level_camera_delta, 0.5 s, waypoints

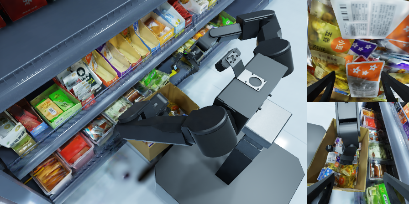R 136 895 793, -65 60 -47, -72 -28 64, 83. L 43 1185 678, 12 99 1, -65 9 -75, 76. Camera 1455, 0 83 56, 100 0 0

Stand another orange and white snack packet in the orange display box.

R500500500500500500501 L506504507496500504499
